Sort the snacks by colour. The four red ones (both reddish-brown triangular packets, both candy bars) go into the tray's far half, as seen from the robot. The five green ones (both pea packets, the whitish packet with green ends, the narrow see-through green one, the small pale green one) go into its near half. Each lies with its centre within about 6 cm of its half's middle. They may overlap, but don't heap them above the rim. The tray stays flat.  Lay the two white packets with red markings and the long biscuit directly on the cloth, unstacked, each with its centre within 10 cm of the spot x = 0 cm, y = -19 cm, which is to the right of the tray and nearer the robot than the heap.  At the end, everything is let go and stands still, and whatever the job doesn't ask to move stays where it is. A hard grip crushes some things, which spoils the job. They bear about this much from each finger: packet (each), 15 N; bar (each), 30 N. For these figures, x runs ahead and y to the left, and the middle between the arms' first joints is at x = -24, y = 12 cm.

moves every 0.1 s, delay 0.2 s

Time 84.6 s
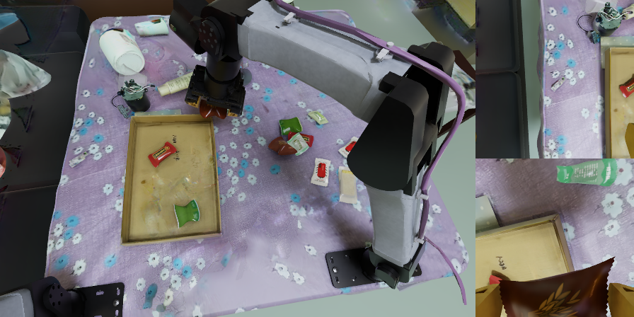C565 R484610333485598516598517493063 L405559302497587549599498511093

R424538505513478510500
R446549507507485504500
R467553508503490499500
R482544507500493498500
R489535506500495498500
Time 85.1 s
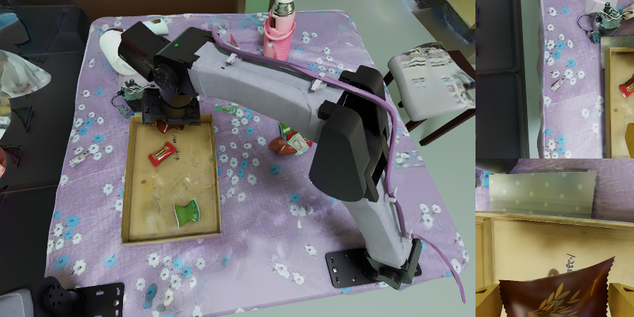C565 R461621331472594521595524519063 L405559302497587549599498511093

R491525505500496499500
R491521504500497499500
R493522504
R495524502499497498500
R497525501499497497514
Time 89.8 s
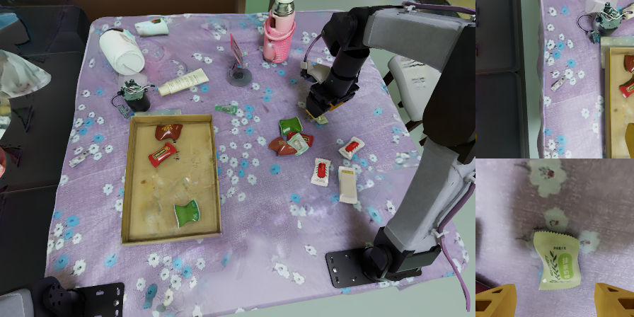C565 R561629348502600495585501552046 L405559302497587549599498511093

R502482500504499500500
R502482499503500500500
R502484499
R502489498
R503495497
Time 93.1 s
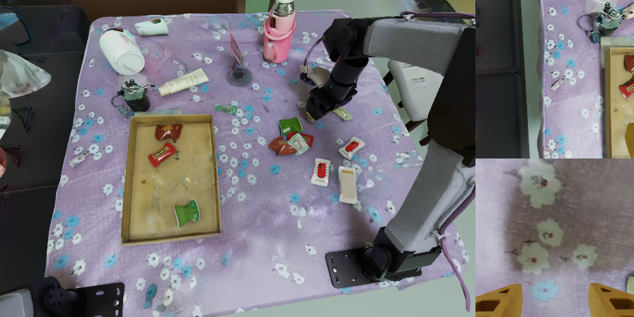C565 R561633349501600501585499553037 L405559302497587549599498511093

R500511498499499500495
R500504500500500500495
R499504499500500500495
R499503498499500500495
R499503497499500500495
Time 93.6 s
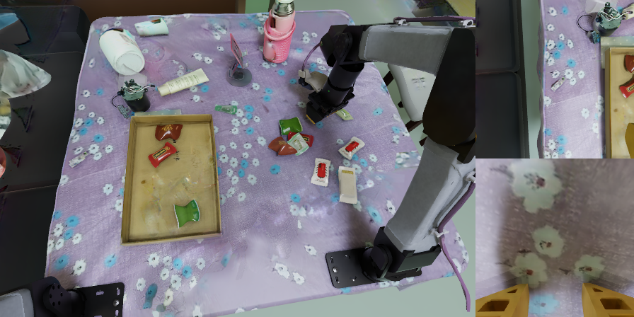C565 R562636348502600499585499553028 L405559302497587549599498511093

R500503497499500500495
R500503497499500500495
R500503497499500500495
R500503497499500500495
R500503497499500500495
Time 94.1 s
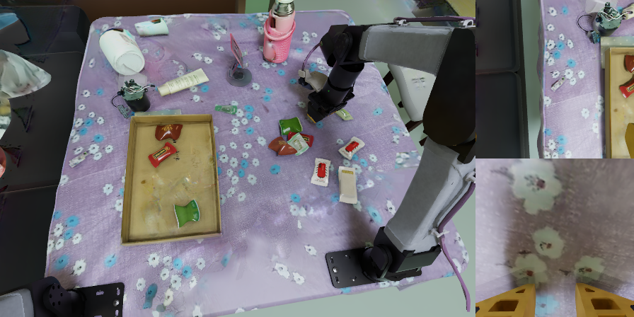C565 R562636348502600499585499553020 L405559302497587549599498511093

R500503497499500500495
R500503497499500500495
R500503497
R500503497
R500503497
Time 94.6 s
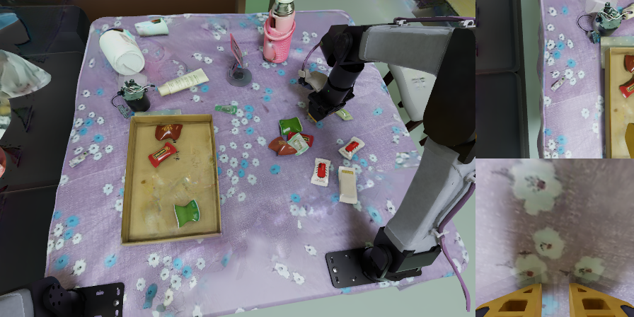C565 R561636349502600500585499553012 L405559302497587549599498511093

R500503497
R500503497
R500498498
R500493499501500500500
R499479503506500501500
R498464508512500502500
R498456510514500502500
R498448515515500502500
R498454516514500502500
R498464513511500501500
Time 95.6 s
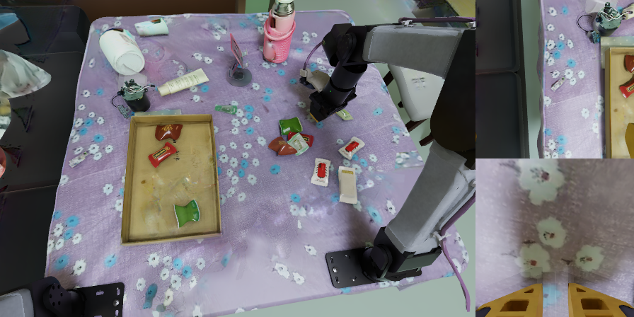C565 R561632348501600505585497553012 L405559302497587549599498511093

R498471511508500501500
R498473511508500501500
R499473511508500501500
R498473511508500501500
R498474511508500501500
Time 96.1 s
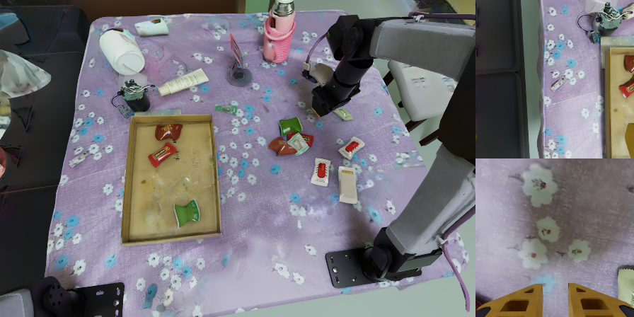C565 R561630349500600507585496553012 L405559302497587549599498511093

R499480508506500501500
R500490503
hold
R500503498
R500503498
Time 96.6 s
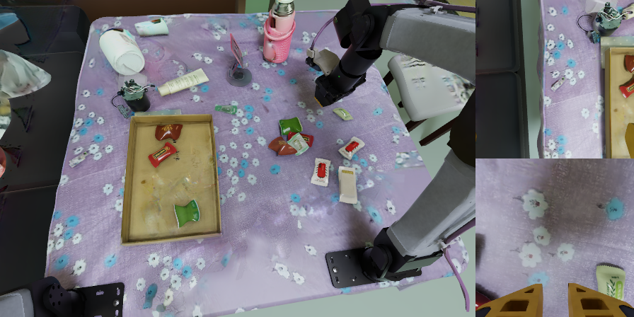C565 R561623352499599516585492552012 L405559302497587549599498511093

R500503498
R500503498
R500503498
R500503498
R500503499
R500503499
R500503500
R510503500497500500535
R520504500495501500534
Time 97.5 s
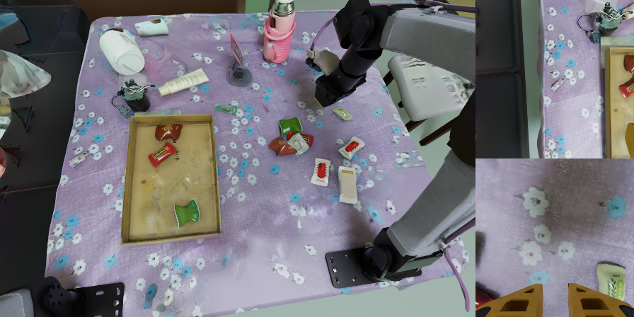C565 R561623352499599515585493553012 L405559302497587549599498511093

R539507499490502499518
R553511496484503498500
R546512494484502498500
R533511490487500499500
R515509487490498500500
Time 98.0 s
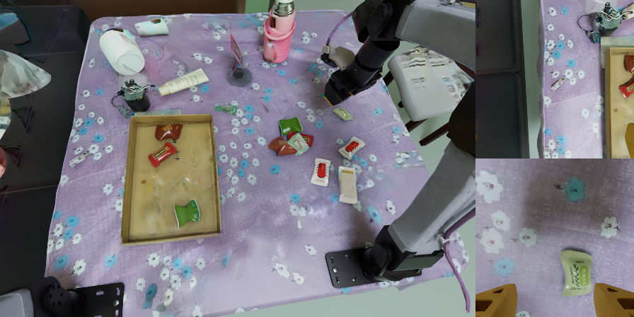C565 R576622355502600507587495548046 L405559302497587549599498511093

R505507489493498500500
R501506493495498500500
R500507494496499500500
R500507495496499500500
R500507495497499500500
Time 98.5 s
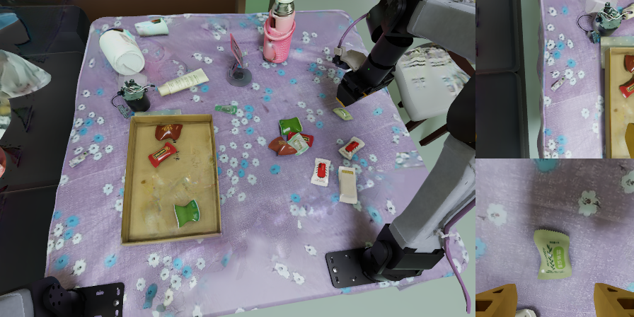C565 R579623353502600502587498550046 L405559302497587549599498511093

R500506496497500500500
R500504497
R500503497
R500502498
hold
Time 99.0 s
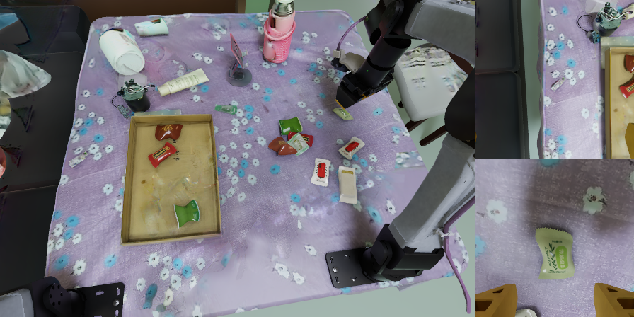C565 R579624352502600499586499550046 L405559302497587549599498511093

hold
R500507499500499500500
R500512499
R501523499499497500500
R501532501500496500500
R501534505502497500500
R501530507504498500500
R501520510505499500500
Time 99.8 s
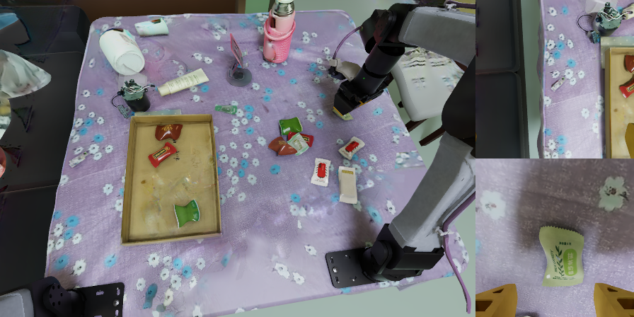C565 R579632349501600494585502552046 L405559302497587549599498511093

R502513511506499500500
R501509511505499500495
R501507508504499500495
R501506507504500500495
R501504506504500500495
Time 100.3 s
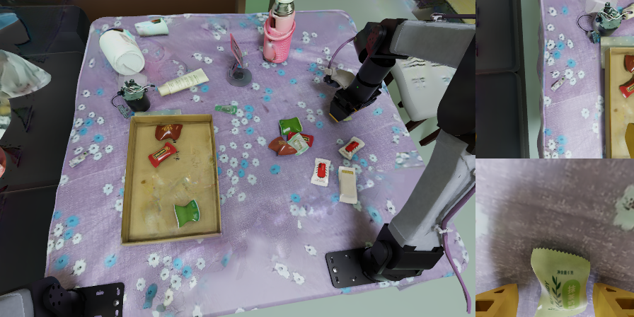C565 R579636350502600496585501553041 L405559302497587549599498511093

R501504505503500500495
R501504505503500500495
R501504504503500500495
R501503503502500501495
R500503501501500501495
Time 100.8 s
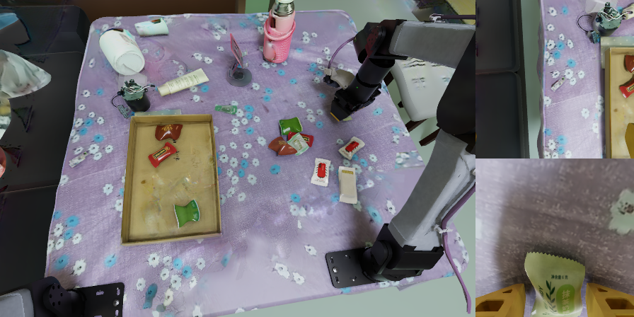C565 R580636351503600497585499553033 L405559302497587549599498511093

R499503501501500501495
R499503501501500501495
R499503501501500501495
R499503500501500501495
R500503500501500501495
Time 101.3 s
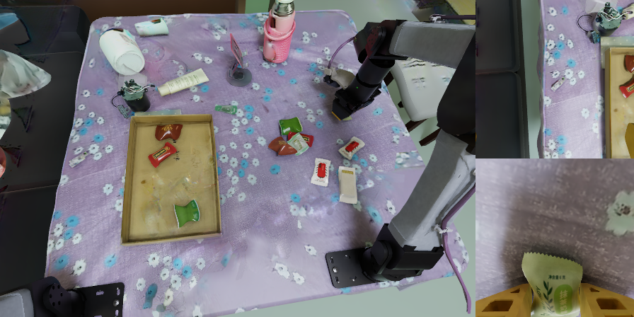C565 R580636351503600498585499553025 L405559302497587549599498511093

R499503500501500501495
R499503500500500501495
R500498502501500501509
R500493503502500501500
R500479506507501501500
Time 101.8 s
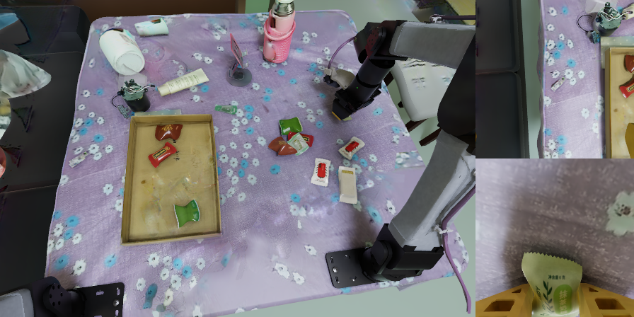C565 R580636351503600498584499554025 L405559302497587549599498511093

R500464510513501501500
R500456512515501500500
R500449514516501500500
R500457513513501501500
R500469509509501501500
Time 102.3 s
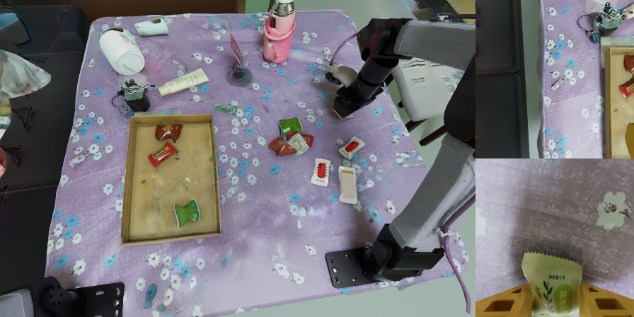C565 R580631353503600506584494554025 L405559302497587549599498511093

R500478507506501501500
R500479507506501501500
R500479507506501501500
R500480507506501501500
R500480507505501501500
R499483506505500501500
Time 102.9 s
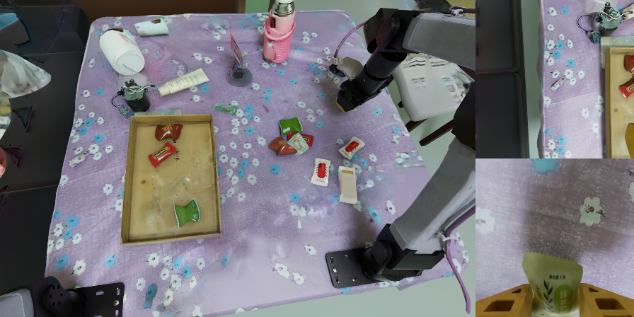C565 R580628353503600509584492553025 L405559302497587549599498511093

R499489505503500501500
R499496500
hold
R499502498
R499502498
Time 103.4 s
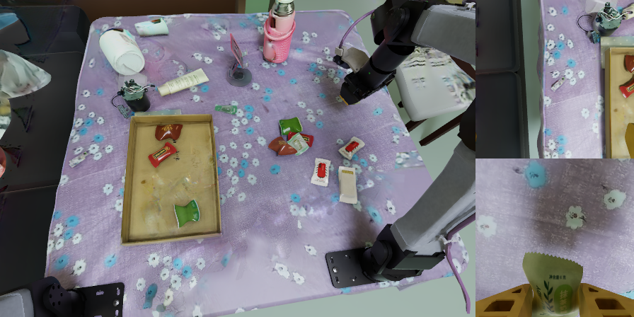C565 R580623356503599515584490553025 L405559302497587549599498511093

R499502498
R500502498
R500502498
R500502498
R500502499
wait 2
R500502499
R500503499
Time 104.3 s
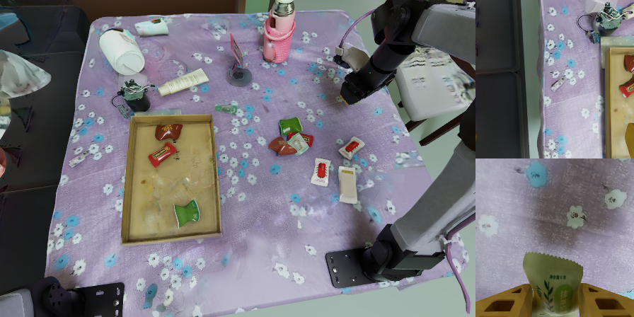C565 R580623356502599515584490553025 L405559302497587549599498511093

R493501495499499500500
R486500491499497499500
R467497478499491498500
R450495465498487498500
R435490455498480497500
R432485454500478496500
R435487452499475495500
R437491449498473493500
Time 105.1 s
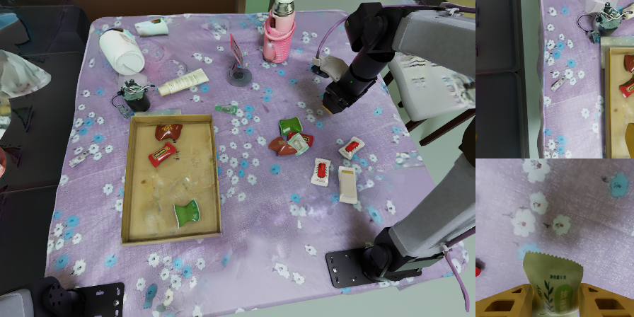C565 R560620345499599513571491570025 L405559302497587549599498511093

R440494448497471492500
R441496447497469491500
R443496448497466492500
R444495449497464492500
R443493453498463493500
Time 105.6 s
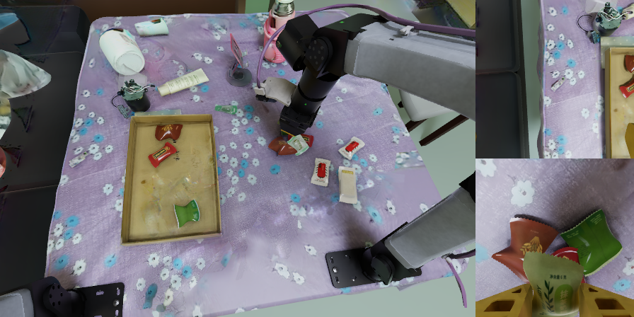C565 R529617325498600509536492593025 L405559302497587549599498511093

R439492456499462493500
R439499456498462493500
R440506454497462491500
R442508454497463491500
R441507455498463492500
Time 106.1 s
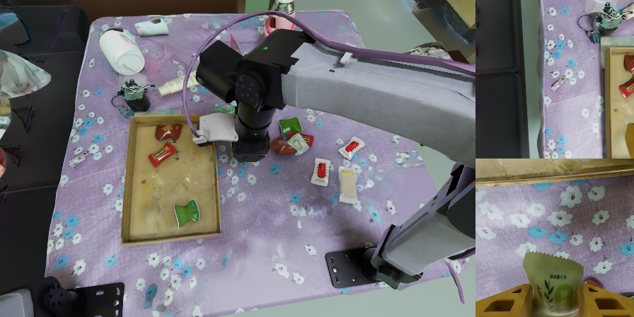C565 R501612306496600507486493599025 L405559302497587549599498511093

R441507454498464493500
R442507453498466493500
R444513454499469497500
R447518454500471500500
R464537463499475497500
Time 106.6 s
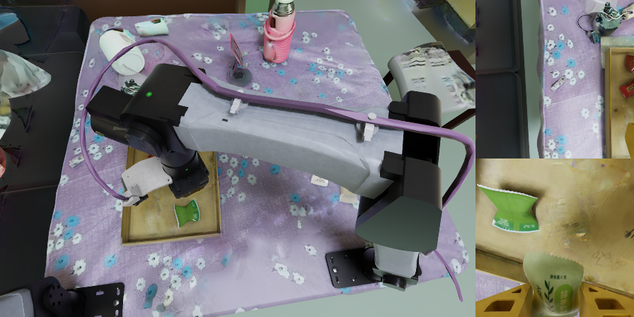C565 R471611289493600506444492582025 L405559302497587549599498511093

R474553474498479494500
R487560486497485491500
R491557494498490492500
R493541498499493496500
R492527498500495500500
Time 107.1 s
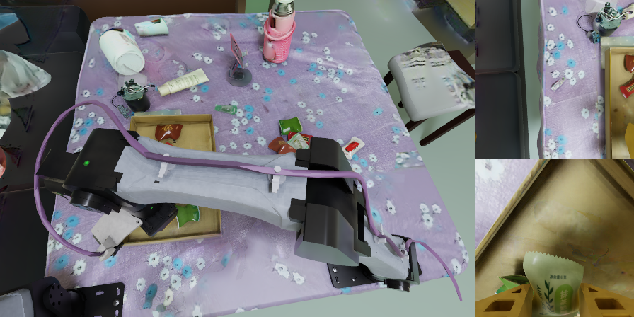C565 R463627278501600502426500567025 L405559302497587549599498511093

R492519498500497502500
R494519498
R498520497
R500521497499498499507
R500520496499498498514
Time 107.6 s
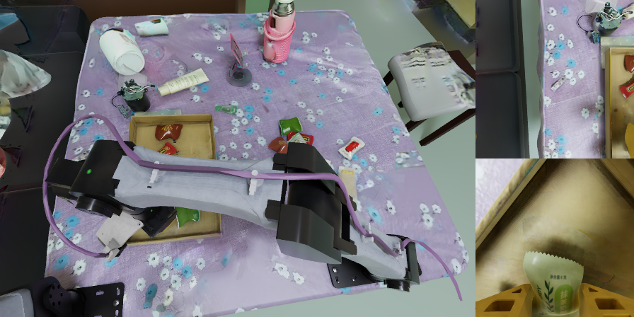C565 R461630278499600502425498566025 L405559302497587549599498511093

R500518497499498498513
R500516497499498498508
R499516497
R500516497
R500516497
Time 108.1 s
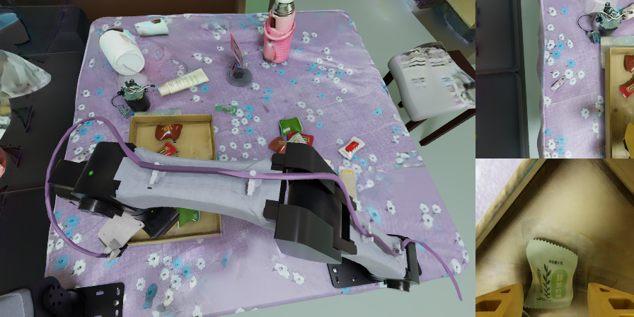C565 R461631278500600502425499566037 L405559302497587549599498511093

R499514497
R500511498
R501507499
R501504499
R501504499
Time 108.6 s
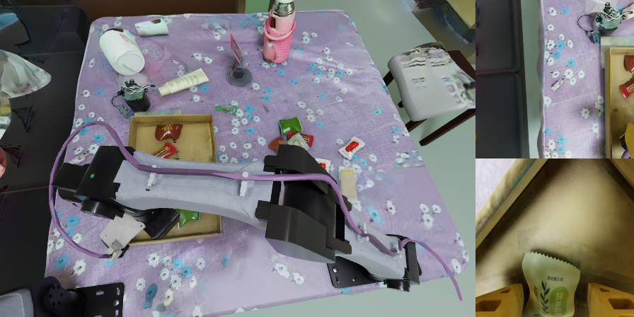C565 R461634278501600501424500565037 L405559302497587549599498511093

R501504500
R502504500
R502504500
R502504499
R503504499
R503504499
R503504500
R503504500
R503498500
R503492499
R502475499501500502500
R501458500502500506500
R512442507502501506540
R522427514502502506540
R545431526501505502530
R566445538500508497510
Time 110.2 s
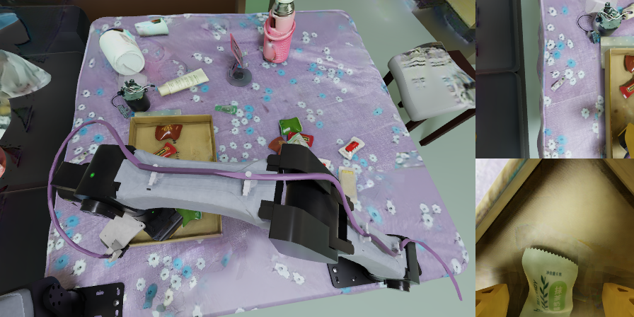C565 R461629279498600502423498564077 L405559302497587549599498511093

R581465545499511495505
R583477546499512497500
R578480544501512500500
R567478545503511505500
R562477548505511508500
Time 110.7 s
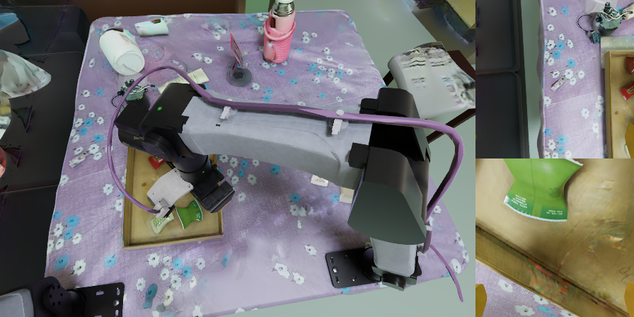C565 R492622295508600497435508575086 L405559302497587549599498511093

R562479549506511508500
R563483548506510507500
R562486547506508506500
R553492540505505505500
R544496534505503504500
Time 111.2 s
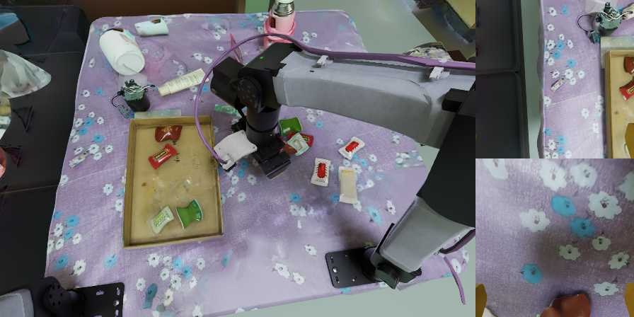C565 R520623314505600496450506587086 L405559302497587549599498511093

R525497521506500504500
R512497513506498504500
R502492508506498503500
R499487507506499503500
R498484506505500503500
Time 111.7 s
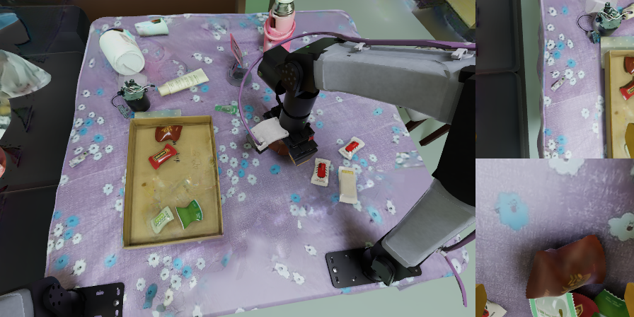C565 R533628321504600496453505588086 L405559302497587549599498511093

R499484504505500502500
R500484503504500502500
R500483503504500502500
R500484503504500502500
R500486502503501501500
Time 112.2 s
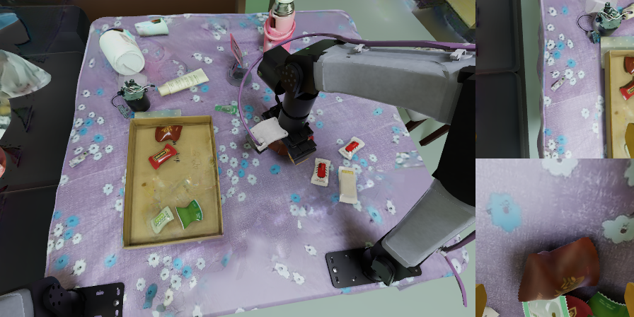C565 R532628322502600498452503588086 L405559302497587549599498511093

R501492501
R501497500
R501498500
R502498500
R501498500
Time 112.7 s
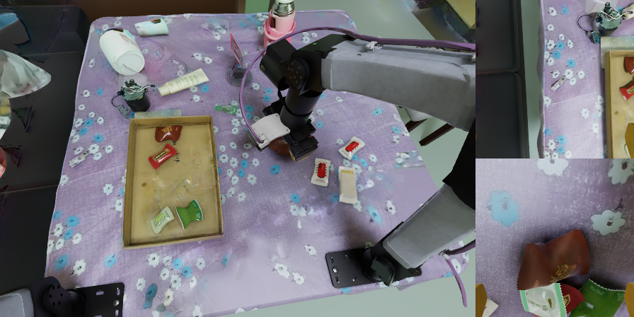C565 R532625323500600501452499588086 L405559302497587549599498511093

hold
hold
hold
hold
hold
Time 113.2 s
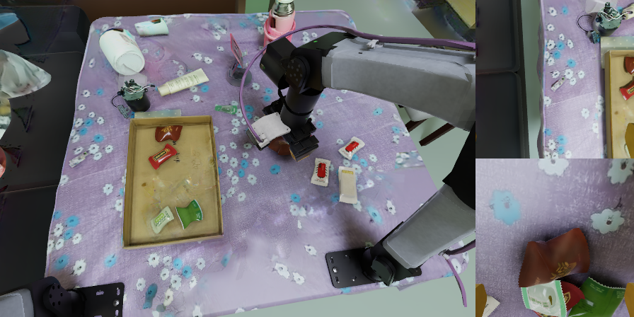C565 R532624323500600500452500588086 L405559302497587549599498511093

hold
hold
R500507500
R500513500
R500524501
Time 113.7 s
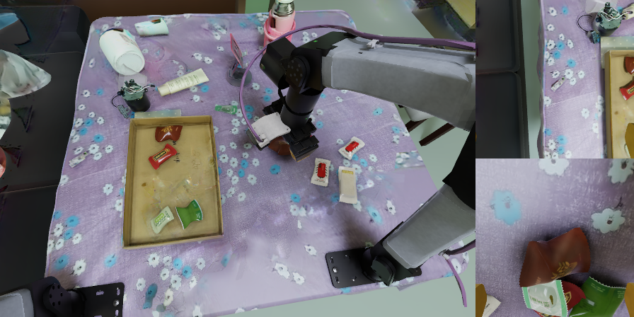C565 R532624323501600500453500588086 L405559302497587549599498511093

R500535501500502500500
R500540501
R499540502
R498531504
R498524505
R498519504501500501495
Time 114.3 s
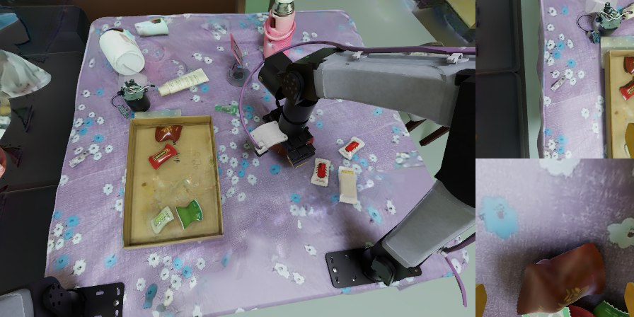C565 R532633322502600499454501589086 L405559302497587549599498511093

R499516502500500501495
R500516500500500500495
R501515500500500500495
R502515499499500500495
R502514499499500500495
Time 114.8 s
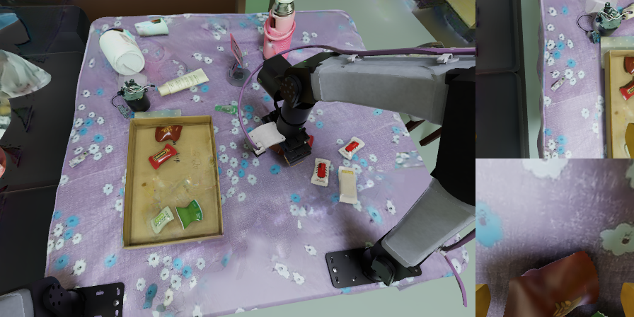C565 R532634323500600501454499589079 L405559302497587549599498511093

R502512499499500500495
R500507501500500500495
R500504501500499500495
R500504500500499500495
R501504499499499500495
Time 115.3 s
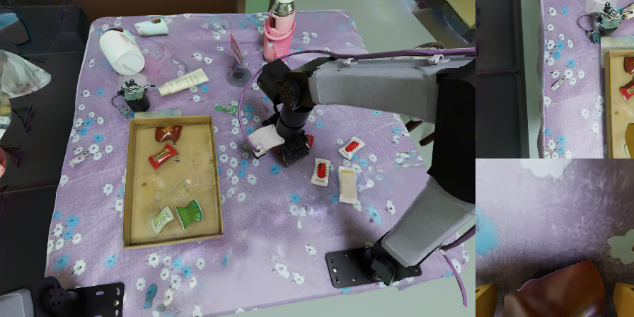C565 R532636323501600501454499589070 L405559302497587549599498511093

R501504498499500500495
R501504498499500499495
R501504497499500499495
R502504497499499499495
R502504498499499499495
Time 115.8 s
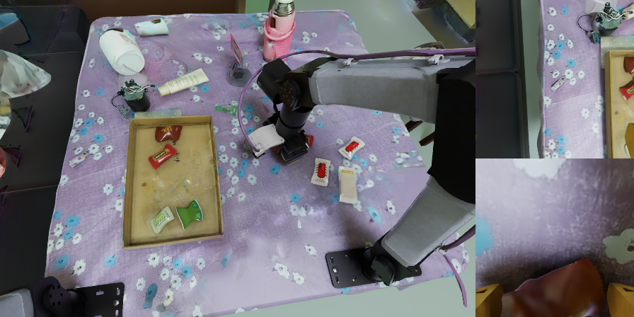C565 R532636324500600502455499589062 L405559302497587549599498511093

R502504497499499499495
R502504497498500499495
R502504497498500499509
R501499498500500500500
R500493500501499501500
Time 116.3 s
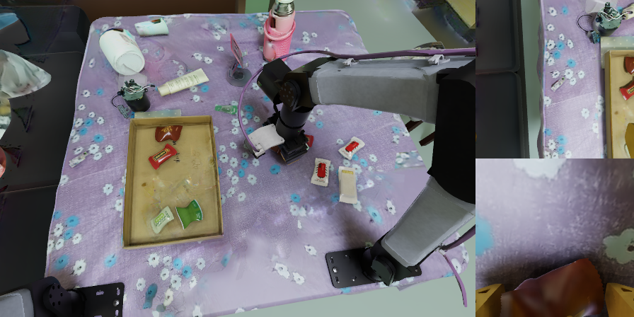C565 R532636324500600502455499589061 L405559302497587549599498511093

R498479503506499504500
R496464506512499507500
R495456508514500509500
R493449511515500509500
R493459511512499507500
R495472507507499505500
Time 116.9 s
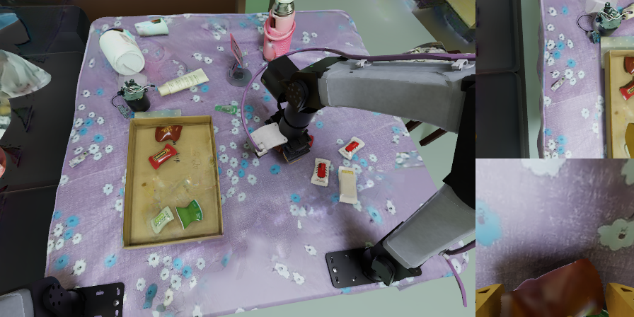C565 R531630324495599509455489589061 L405559302497587549599498511093

R496480506505499503500
R496481506505499503500
R496481505505499503500
R496480505505499503500
R496481505505499503500
R496484505504499502500
R497490503
